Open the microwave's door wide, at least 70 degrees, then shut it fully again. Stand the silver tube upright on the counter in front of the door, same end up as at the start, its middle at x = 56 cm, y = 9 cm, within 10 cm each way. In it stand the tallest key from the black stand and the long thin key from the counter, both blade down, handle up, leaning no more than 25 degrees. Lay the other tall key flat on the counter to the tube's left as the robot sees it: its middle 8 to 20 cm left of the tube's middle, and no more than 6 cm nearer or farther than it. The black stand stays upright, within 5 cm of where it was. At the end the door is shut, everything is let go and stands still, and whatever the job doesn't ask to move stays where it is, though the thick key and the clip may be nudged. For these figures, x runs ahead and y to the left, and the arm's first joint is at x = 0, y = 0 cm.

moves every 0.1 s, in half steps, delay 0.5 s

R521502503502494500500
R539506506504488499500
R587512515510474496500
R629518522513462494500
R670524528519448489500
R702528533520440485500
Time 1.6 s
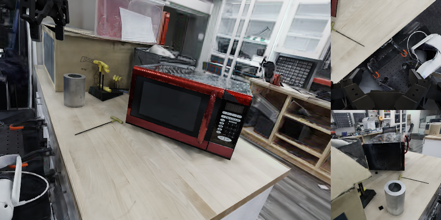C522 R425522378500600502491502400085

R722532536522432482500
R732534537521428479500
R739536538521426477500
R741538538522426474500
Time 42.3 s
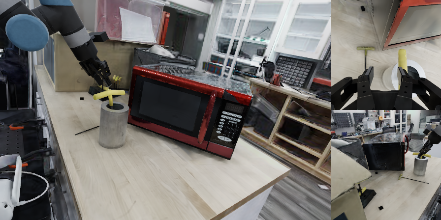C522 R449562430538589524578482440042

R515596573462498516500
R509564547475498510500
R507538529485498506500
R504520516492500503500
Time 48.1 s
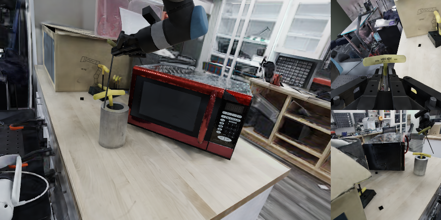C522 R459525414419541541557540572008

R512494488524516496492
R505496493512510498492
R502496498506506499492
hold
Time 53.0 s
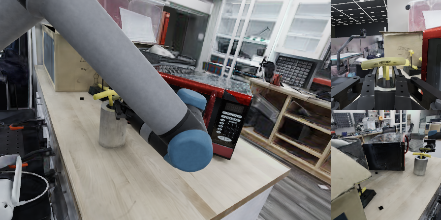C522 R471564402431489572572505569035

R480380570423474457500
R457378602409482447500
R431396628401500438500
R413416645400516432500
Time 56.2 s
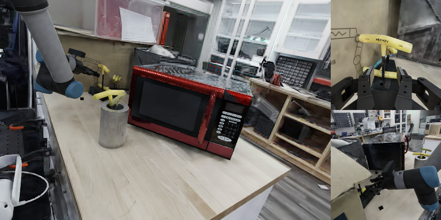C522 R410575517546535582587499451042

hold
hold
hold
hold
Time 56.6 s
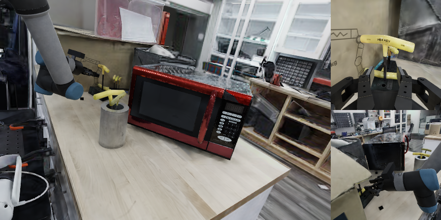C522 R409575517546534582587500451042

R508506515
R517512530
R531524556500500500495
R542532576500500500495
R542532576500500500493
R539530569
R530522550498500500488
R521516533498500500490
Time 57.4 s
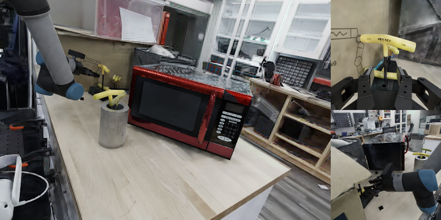C522 R410576520547534582587500451042

R513510520498500500484
R510506511500500500485
R507504505500500500479
R505504503500500500483
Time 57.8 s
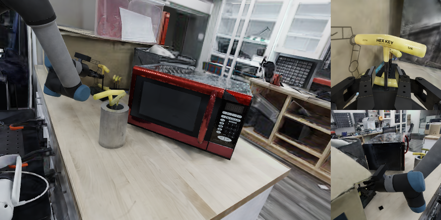C522 R415580528547534582587500451036

R504502501500500500476
R502502502500500500480
R502502502500500500484
R502502500500500500489
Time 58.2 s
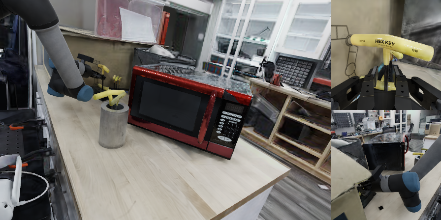C522 R416581531546534582587500451026

R500502500500500500491
R500502500500500500491
R500500500500500500491
R500482500
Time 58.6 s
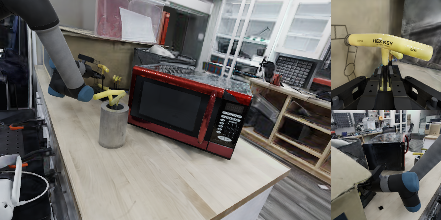C522 R417581531546534582587500451009

R500462500
R500426498
R500394498
R499388496498498500491
R499392494
R502422475483496493491
R506450459468494487491
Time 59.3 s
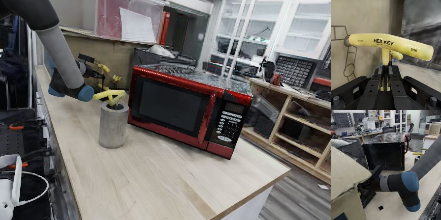C522 R417580531546534582587500451009

R513480429442486477491
R521504404420480468491
R528524380403468464491
R534536365395460464491
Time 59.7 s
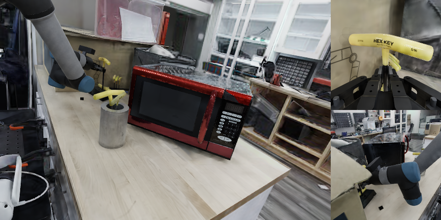C522 R417569531546535581587499451009

R537548350390450467491
R540554342390444471491
R543560331391436474491
R545564323391432478491
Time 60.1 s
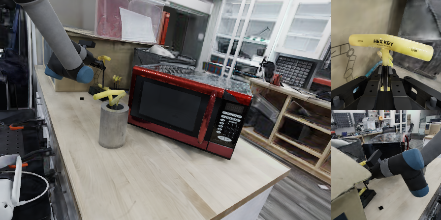C522 R419567524546548575589482457009

R546566315392428484491
R547568308393424486491
R547566310394422492491
R548564312394422496491
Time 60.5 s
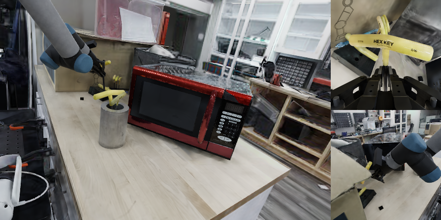C522 R423573508542572556589457488009

R545562319395420502491
R544558325396420508491
R539556336399420516491
R539554346400420524491
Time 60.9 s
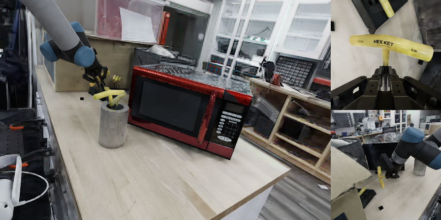C522 R430583483535590526580457541009

R536556365409424528491
R532558380416430533491
R525562411436448528491
R517566439455464521491
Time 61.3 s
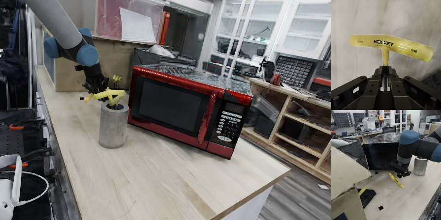C522 R436592462531595495560484578009

R511556464472478514491
R505548481485488508491
R503530491492494503491
R502518498
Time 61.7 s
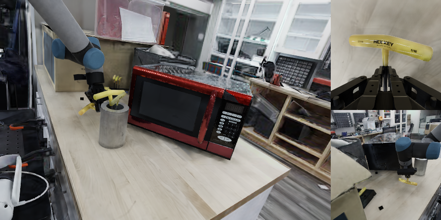C522 R440599446525592468533523592009

R502508500
hold
hold
R502496502
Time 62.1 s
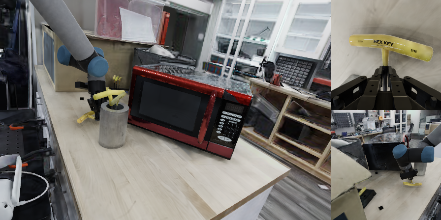C522 R440606441522589460523535591009

R502496502
R502496502
hold
hold
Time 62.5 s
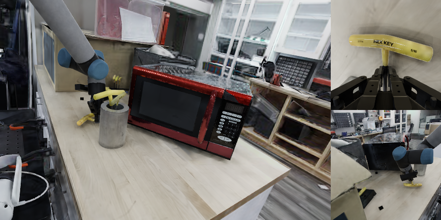C522 R441607441523589459523536591009

hold
R500498502502500500515
R500496502502500500515
R500482502500500500515
R498468500500500500515
R499434506500500502514
R500406514
R503378532
R505360548
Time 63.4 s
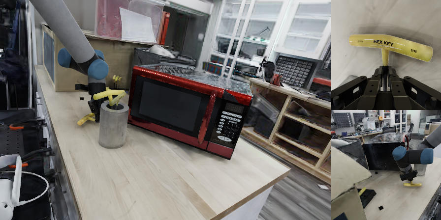C522 R441607441523589460523535591009

R506362552
R506370554
R505396544
R503418534
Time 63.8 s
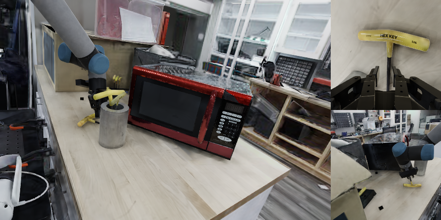C522 R441599443523589460523535591024

R501448522
R500468512
R499484506
R498492502
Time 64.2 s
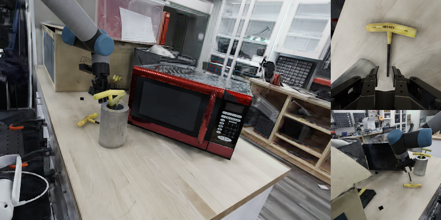C522 R442584448523589460523535591024

hold
hold
hold
hold
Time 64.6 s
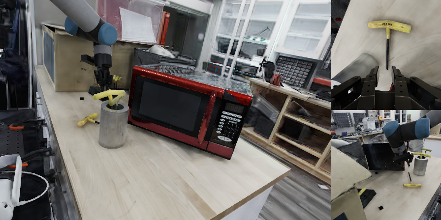C522 R443576452523589460522535591024

hold
hold
hold
hold
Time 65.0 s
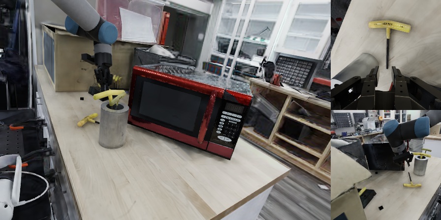C522 R443576452523589460523535591024

hold
hold
hold
hold
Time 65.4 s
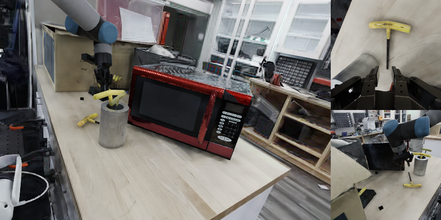C522 R443576452522589460523535591024

hold
hold
hold
hold
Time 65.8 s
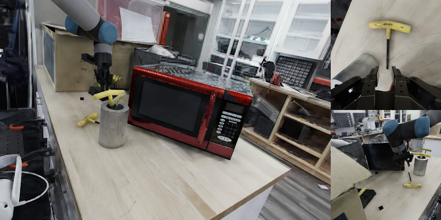C522 R443576452522589460523535591024

done
